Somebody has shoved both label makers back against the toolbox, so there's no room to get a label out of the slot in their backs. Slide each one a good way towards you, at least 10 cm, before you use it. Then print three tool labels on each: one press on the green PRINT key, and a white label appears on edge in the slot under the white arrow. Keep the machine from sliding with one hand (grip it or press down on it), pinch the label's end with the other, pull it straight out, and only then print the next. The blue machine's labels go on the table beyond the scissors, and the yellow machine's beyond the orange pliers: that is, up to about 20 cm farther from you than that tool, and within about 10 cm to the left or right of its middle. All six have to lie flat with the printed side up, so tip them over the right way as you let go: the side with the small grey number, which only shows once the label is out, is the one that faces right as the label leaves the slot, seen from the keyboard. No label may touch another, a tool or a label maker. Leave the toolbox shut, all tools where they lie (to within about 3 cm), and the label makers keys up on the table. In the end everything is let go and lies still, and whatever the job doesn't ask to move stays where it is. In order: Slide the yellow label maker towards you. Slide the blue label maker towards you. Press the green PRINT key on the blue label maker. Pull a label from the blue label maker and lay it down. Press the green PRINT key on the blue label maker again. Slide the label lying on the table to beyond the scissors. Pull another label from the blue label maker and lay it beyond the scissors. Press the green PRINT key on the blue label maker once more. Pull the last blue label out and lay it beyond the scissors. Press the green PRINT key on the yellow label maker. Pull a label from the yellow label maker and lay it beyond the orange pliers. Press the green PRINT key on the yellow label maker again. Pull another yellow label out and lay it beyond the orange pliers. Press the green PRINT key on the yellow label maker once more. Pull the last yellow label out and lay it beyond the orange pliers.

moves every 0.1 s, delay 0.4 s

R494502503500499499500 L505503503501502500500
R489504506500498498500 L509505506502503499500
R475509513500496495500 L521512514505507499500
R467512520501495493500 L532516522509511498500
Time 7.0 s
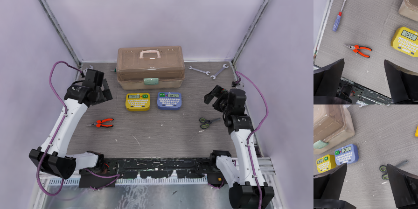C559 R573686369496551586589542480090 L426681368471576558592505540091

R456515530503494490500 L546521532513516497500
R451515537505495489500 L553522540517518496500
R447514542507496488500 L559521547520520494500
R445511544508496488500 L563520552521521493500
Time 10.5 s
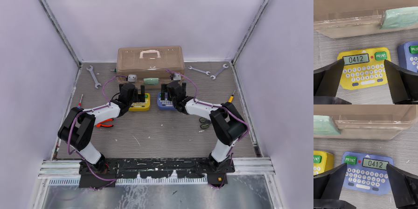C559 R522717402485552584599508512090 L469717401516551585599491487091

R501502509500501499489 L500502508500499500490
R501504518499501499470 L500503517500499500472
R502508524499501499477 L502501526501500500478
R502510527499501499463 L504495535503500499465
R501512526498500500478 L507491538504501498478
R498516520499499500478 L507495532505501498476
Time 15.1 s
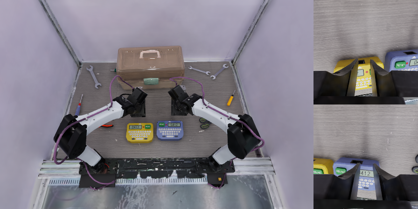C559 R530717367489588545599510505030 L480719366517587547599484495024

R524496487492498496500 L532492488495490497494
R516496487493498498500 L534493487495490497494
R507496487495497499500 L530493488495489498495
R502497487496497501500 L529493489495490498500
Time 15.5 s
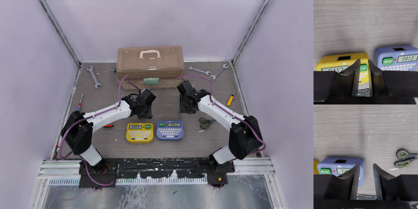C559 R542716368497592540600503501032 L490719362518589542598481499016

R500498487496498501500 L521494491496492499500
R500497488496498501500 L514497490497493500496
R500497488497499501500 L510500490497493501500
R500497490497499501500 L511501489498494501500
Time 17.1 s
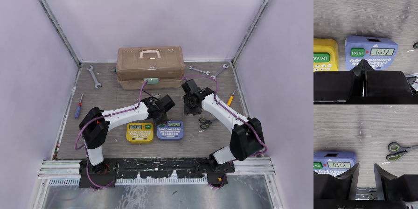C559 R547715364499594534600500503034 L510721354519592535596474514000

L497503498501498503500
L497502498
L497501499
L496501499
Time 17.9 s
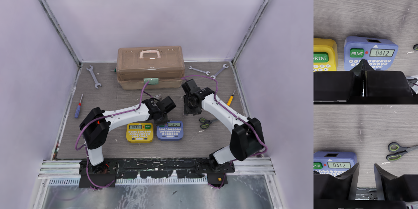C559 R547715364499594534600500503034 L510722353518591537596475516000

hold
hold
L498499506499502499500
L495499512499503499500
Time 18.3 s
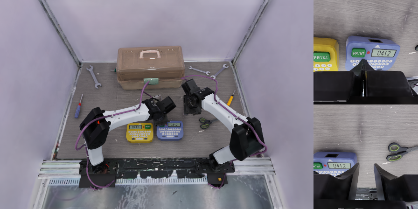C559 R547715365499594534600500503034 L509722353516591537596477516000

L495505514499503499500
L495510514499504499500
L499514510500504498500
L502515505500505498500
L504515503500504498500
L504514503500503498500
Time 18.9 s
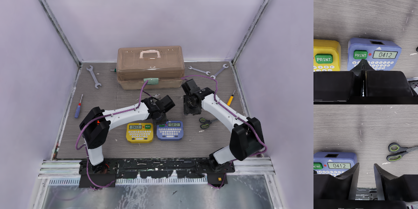C559 R547715365499594534600500503034 L508723355515592537596478516000

L497522498497503502500
L490529494494503506500
R500500500 L486531492493503508500
R499500500 L483535490492503509500
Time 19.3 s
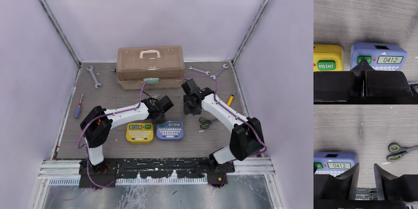C559 R547715365499594534600500503034 L507726356515592536597479514000

R497500500 L483535490492503509500
R495501501 L484535490492503509500
R493500502 L488526493494502506500
R491500502 L493518496496502503500
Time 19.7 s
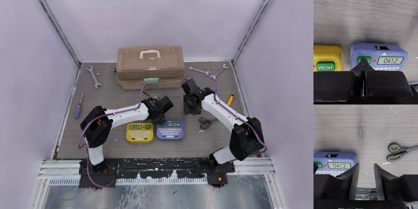C559 R547715365499594534600500503034 L507727356515592536597479514000

R488498504 L500502500498502500500
R487497505502502502500 L505486504500502497500
R485497506502502502500 L506480496501497492500
R484497506502503502500 L507475488503493487500
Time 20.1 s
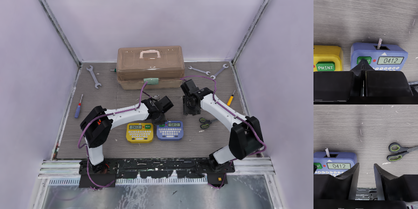C559 R546716364500594533600499503034 L507727356515592536597479514000

R482498507502503501500 L507478479505486480500
R480498507502503501500 L507483471507482476500
R480498507502503501500 L512489477508482475500
R480499507502503501500 L517493488509482475500
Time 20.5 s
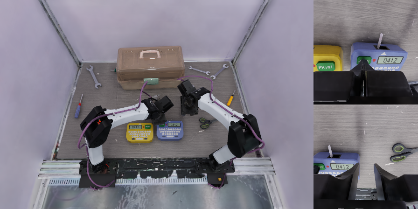C559 R543717365499595533600499504034 L507726356516592537596478515000

R479499507502503501500 L518496502508486480500
R479500506502503501500 L516498509507490484500
R479501506502503502500 L515496512506494488500
R480502505502503502500 L511501510504496491500
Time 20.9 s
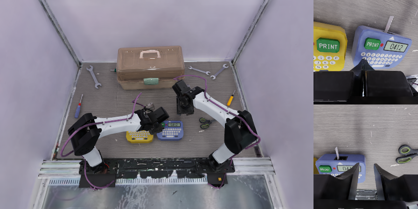C559 R538718366500595533600499503034 L504727344522589541590466526000

R481502505502504502500 L505507506503498495500
R481503505502503501500 L500513503501499498500
R482503504502503501500 L487522496498500506500
R484503504502503501500 L474531488494501513500
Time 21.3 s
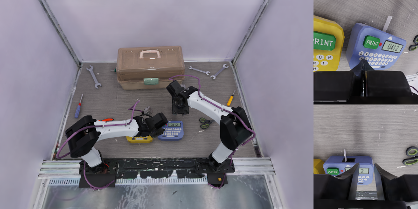C559 R532719367500594533600499503034 L507729344528584547583455532000

R486503504502503501500 L462540482491502519500
R488503504502503501500 L451549476488503524500
R489503504502502501500 L441556470486503529500
R489502503502502501500 L431565464483504534500
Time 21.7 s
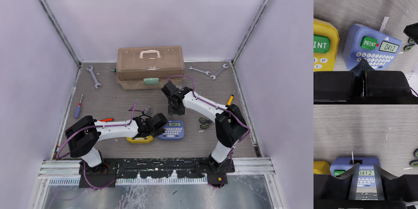C559 R527721367500594533600499502034 L509729345531582549581451532000

R490502503 L426568462482504537500
R490502503 L423570460481505539500
R491501503 L423567460482505538500
R491501503 L423566460482505537500
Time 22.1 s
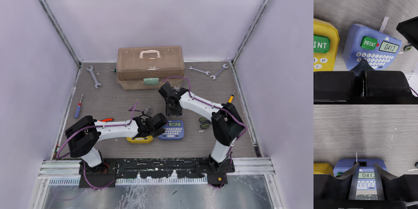C559 R524724367501594533600499501034 L509729345531582549581451532000

R491500503 L423567460482505538500
R492500503 L423567460482505538500
R493500503 L424566460482505537500
R494500502 L423566460482505537500
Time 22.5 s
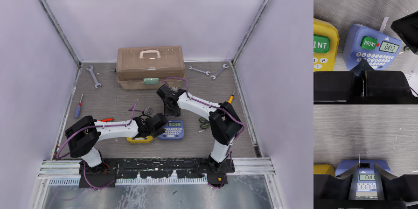C559 R522725367501594533600499501034 L509729345531582549581451532000

R494499502 L423566460481505537500
R494499502 L423566460482505537500
R495499502 L423566460482505537500
R496498502 L423566460482505537500
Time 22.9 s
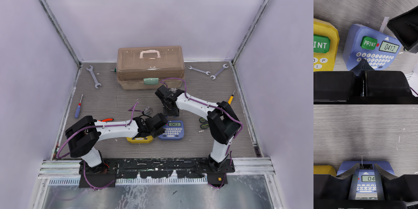C559 R520726367501594533600499501034 L509729345531582549581451532000

R496497503 L423566460481505537500
R497497503 L423566460482505537500
R497497503 L423566460482505537500
R497497502 L423566460482505537500
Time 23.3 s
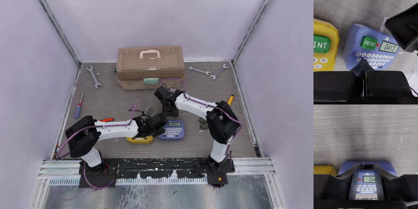C559 R520727367501594533600499501034 L509729345531582549581451532000

R498499501 L423567460481505537500
L423566460481505537500
L423567460481505537500
L423567460482505537500
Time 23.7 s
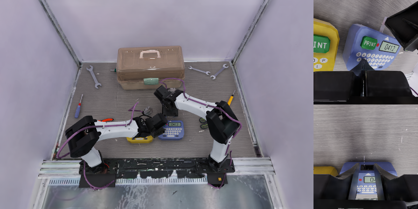C559 R519727367501594534600499500034 L509729345531582549581451532000

L423566460482505537500
L423566460481505537500
R500507501500500500494 L423567460481505537500
R499513502499500500494 L423566460481505537500
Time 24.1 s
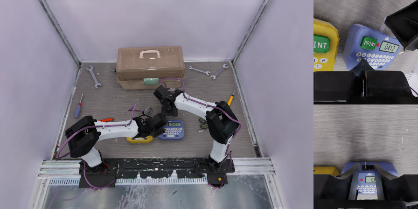C559 R518726368500594535600500500034 L509729345531582549581451532000

R499522503499499500485 L423566460482505537500
R499529502499499500489 L424566460482505537500
R501529500499499500485 L424566460482505537500
R502527497499499500492 L423567460481505537500
R502518497499499500495 L423566460482505537500
R502511497 L423566460482505537500
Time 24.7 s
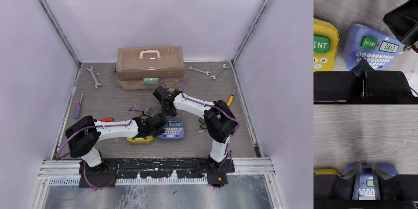C559 R517729369500594535600500500023 L509729345531582549581451532000

R503507496 L423567460481505537500
R504507495 L423566460482505537500
R505507494 L423566460482505537500
R505506495 L424566460481505537500
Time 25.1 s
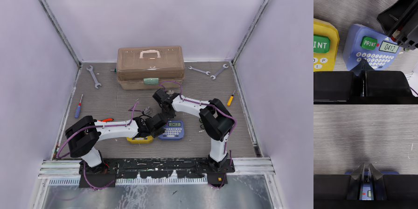C559 R517735369500594535600500500012 L509729345531582549581451532000

R503503497 L423567460481505537500
R500501498 L423566460481505537500
L423566460482505537500
L423566460482505537500
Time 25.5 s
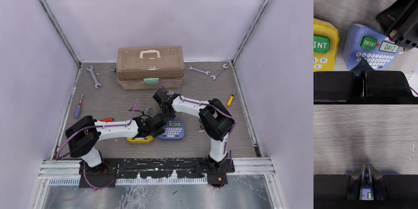C559 R517737369500594535600500500012 L509729345531582549581451532000

R500500499499499500488 L423567460481505537500
R500500499500499500488 L423566460482505537500
R500500499500499500494 L423566460481505537500
R499500500 L423566460481505537500
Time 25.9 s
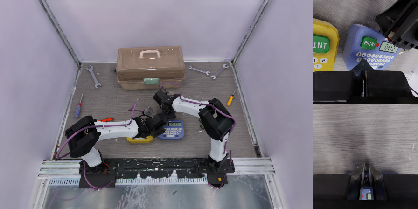C559 R518737368500594535600500500012 L509729345531582549581451532000

R499498504501500501500 L423566460482505537500
R498496508503501502500 L424566460482505537500
R496494513506502502500 L423567460481505537500
R495492519508502503500 L423566460481505537500
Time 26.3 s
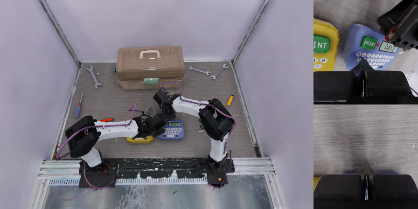C559 R518737368500594535600499501001 L509729345531582549581451532000

R495492527508502503500 L423566460482505537500
R495492534508502503500 L423566460482505537500
R496492542508503503500 L423566460482505537500
R496491548508503503500 L423566460481505537500
R496491549509503503500 L423566460481505537500
R496491544508502502500 L423566460481505537500
R497492531507501501500 L423566460481505537500
R497493520505501500500 L424566460481505537500
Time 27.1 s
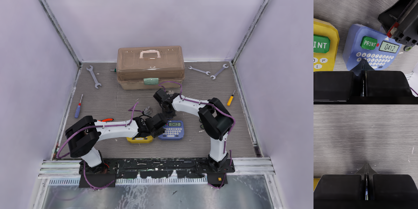C559 R517737371500594534600500501001 L509729345531582549581451532000

R498493514504501500500 L423566460481505537500
R499493512504501500500 L423566460481505537500
R499493512504501500500 L423566460481505537500
R499493512504502500500 L424566460481505537500
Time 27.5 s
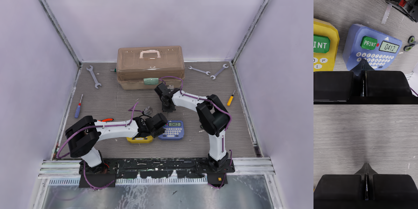C559 R517737380498592538600502500000 L509729345531582549581451532000

R499494512504502500500 L423566460481505537500
R501495509503502500500 L423566460481505537500
R502498505 L423566460481505537500
R502500501 L423567460481505537500
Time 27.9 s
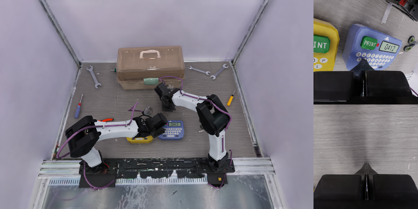C559 R516737381498592539600502500000 L509729345531582549581451532000

L423566460481505537500
L423566460481505537500
L423566460481505537500
R501498499 L430561464483504534500
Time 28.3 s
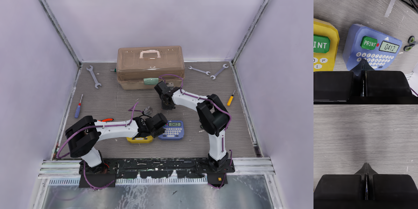C559 R516735384498591542600503499000 L509729345531582549581451532000

R503494499 L436555467484504531500
R508486498 L449544473487503525500
R512478498 L461533479490503519500
R527466498501494495500 L473523485493502513500
R539454499504487491500 L483516491495501509500
R553455502509475482500 L489506494497501506500
R564464503512466474500 L496495497498500503500
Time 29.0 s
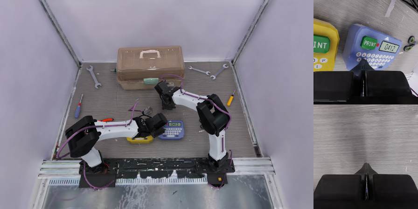C559 R517735384499591541600502498000 L509729345531582549581451532000

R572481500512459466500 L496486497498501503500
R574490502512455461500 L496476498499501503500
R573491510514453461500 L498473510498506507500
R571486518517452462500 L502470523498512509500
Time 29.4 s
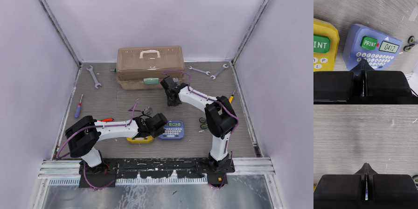C559 R528725386502589546599494509000 L509729345530582549581451532000

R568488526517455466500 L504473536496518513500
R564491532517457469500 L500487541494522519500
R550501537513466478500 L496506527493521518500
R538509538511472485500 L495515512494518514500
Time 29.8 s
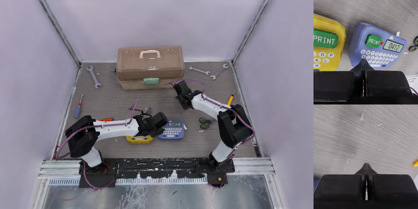C559 R551725384511583555581461543000 L507726344525585546585458532000

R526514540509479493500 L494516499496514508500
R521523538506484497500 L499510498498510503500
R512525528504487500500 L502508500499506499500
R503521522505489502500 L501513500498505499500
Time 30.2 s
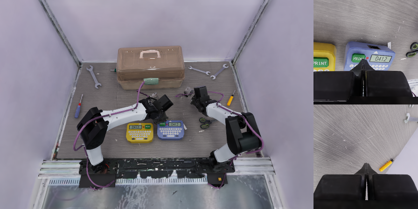C559 R575726391515574566551437559000 L508723358518590541593471523000

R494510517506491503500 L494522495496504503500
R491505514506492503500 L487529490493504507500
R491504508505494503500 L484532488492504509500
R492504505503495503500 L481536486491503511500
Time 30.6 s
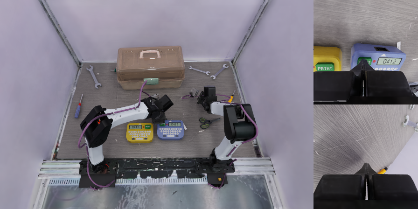C559 R586734399513573568541434563000 L507726358515591538596477517000

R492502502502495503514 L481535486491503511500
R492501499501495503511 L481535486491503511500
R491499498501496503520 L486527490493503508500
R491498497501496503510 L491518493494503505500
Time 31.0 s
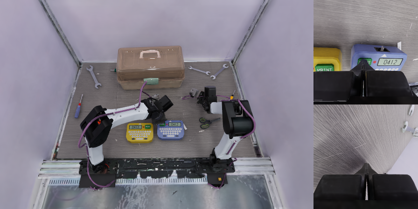C559 R586737403511570571539432562000 L507727358516591538596477516000

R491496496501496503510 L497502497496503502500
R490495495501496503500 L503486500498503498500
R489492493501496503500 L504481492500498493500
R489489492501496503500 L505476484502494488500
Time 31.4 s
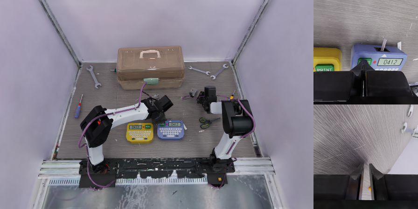C559 R585737403511570571539431561016 L507727358516591538596477516000

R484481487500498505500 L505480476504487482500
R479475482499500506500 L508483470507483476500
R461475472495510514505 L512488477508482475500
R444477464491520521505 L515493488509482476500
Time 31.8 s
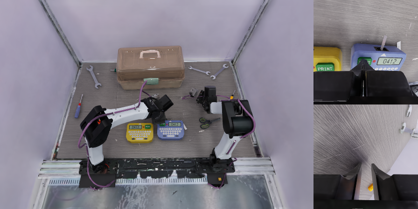C559 R586736403511569571538431561023 L507726357516591538596477517000

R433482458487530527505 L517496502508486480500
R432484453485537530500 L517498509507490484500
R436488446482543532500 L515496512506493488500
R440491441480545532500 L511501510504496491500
